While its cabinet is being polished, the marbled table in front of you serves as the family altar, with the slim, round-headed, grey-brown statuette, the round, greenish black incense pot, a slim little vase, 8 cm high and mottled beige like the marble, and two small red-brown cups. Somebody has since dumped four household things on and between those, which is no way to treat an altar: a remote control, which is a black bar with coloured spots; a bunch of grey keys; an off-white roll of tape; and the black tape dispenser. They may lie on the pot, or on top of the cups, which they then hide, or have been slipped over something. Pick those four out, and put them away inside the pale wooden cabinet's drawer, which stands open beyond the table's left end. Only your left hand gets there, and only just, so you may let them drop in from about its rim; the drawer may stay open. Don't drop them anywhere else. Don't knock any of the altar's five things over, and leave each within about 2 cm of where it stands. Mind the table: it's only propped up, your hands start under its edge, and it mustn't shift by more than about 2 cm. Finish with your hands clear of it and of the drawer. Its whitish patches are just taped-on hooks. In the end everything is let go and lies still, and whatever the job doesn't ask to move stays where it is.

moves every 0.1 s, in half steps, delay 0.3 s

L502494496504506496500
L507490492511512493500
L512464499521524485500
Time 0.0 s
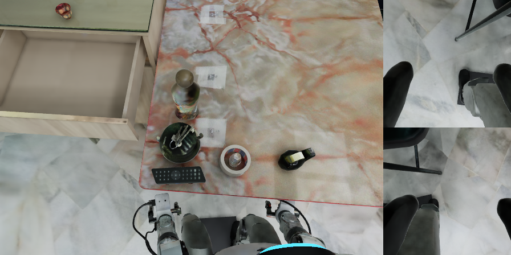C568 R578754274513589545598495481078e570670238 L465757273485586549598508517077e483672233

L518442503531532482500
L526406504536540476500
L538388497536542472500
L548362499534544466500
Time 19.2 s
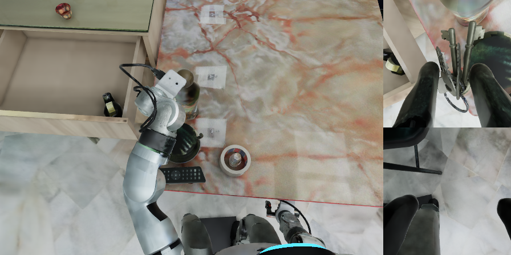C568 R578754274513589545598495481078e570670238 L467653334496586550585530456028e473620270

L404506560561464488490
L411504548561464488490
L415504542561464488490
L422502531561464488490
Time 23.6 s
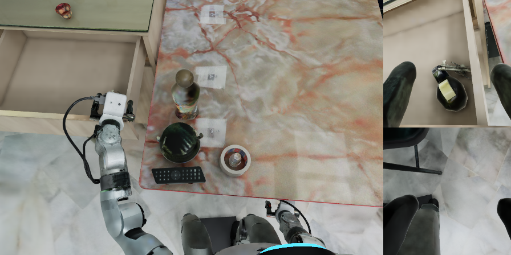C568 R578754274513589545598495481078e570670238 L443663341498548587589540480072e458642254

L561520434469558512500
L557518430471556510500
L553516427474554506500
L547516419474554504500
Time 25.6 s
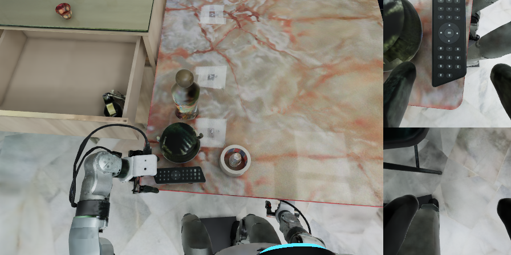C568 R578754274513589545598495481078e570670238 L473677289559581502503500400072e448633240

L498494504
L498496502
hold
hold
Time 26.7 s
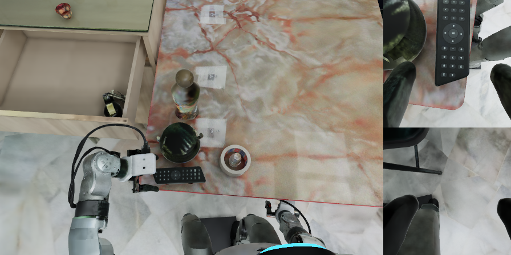C568 R578754274513589545598495481078e570670238 L474678290561579505506502400072e449634240

L506542498
L504532498
L504528498e502500506
L502520496498502502460e502496506
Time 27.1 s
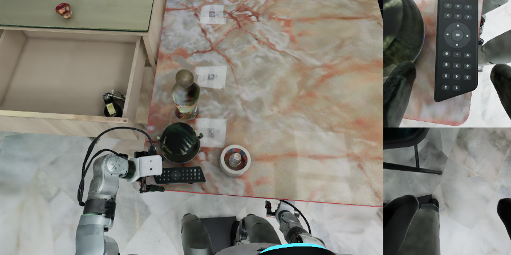C568 R578754274513589545598495481078e570670238 L476685291560580505506502400072e449637241

L502512494498502500460
L502506494498502500460
L502504496500502500460
L500504496498502500460
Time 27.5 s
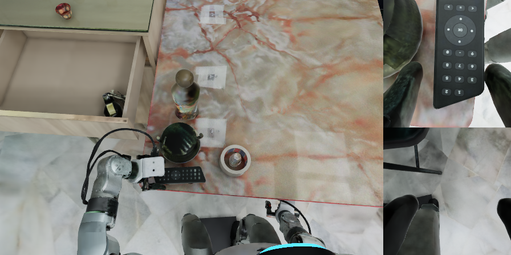C568 R578754274513589545598495481078e570670238 L477688291559580505506502400048e450638241

L500504498498502500460
L500504498
hold
hold
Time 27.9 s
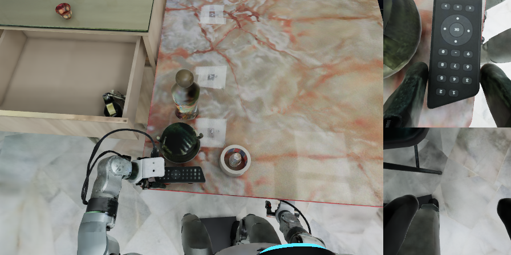C568 R578754274513589545598495481078e570670238 L477688291559580505505502400048e450638241

hold
hold
hold
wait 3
L502480498
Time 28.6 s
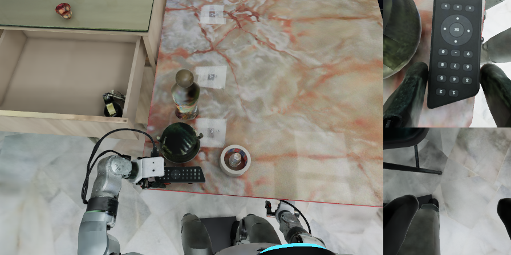C568 R578754274513589545598495481078e570670238 L477688291559580504505501400048e450637241

L502460498
L502428504502494498490
L511402515511492491490
L506378534517476483490
L503366550522464473490
L492376562524456472490
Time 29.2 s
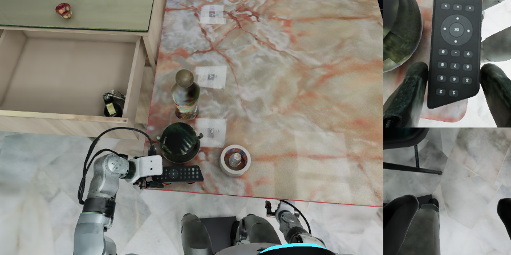C568 R578754274513589545598495481078e570670238 L475679292559580508512501401048e449632240

L488396565524454472490
L473422572522452471490
L461436582522448473490
L448452591522442473490
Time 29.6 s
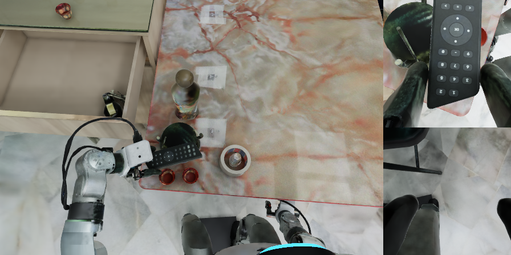C568 R578754274513589545598495481078e570670238 L473663299565571528533506406048e448628238

L442464590522438471490
L436472588522436471490
L432474588522436471490
L428478581520438471490
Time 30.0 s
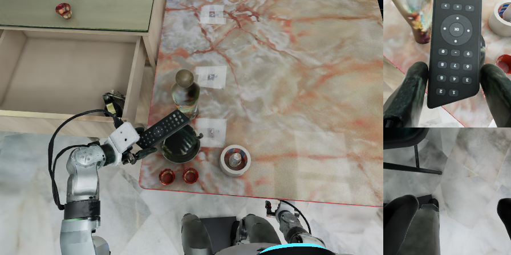C568 R578754274513589545598495481078e570670238 L466658313560558555563507423048e448630240

L425478577520438471490
L423478571522438471490
L425478567522438471490
L424474559522438471490
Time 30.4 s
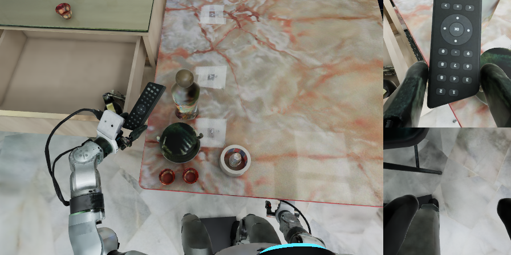C568 R578754274513589545598495481078e570670238 L455659327543544579588500452048e450635245

L426472553522438473490
L429472545522442473490
L431470542522444473490
L436472534520446473490
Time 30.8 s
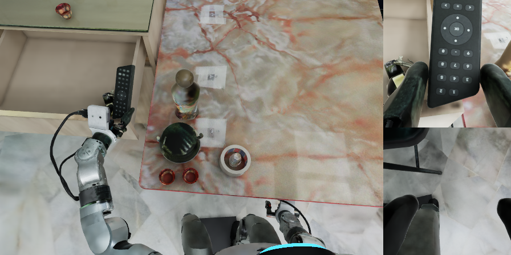C568 R578754274513589545598495481078e570670238 L442662337515533593598487488048e454640250

L434472528520446475490
L438472522520446475490
L441472518520446475490
L447474513518450477490
